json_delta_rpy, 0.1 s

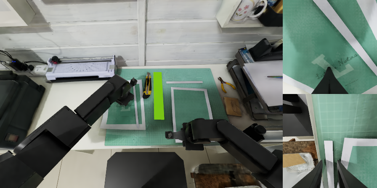R 311 -169 23, -1 0 -100, 100 -3 -1, 27. L 493 123 19, -4 3 -100, -59 -80 0, 0. Base. Camera 217 26 612, 49 0 -87, 0 -100 -1

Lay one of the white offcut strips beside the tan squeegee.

{"right": {"grip": 0.26}, "left": {"position": {"x": 0.5, "y": -5.6, "z": -0.2}, "rotation": {"roll": 0.2, "pitch": -0.4, "yaw": -1.4}}}
